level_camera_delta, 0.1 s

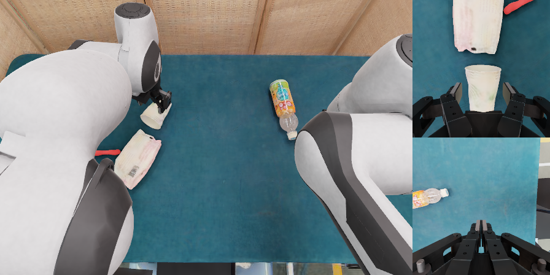R 242 573 191, 1 100 0, -8 0 -100, 2. L -161 760 396, -5 99 -13, -91 1 42, 60. Camera 868, 1 93 36, 100 -1 0

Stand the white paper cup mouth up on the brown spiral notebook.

R499501501500500501498 L503504509500504501499
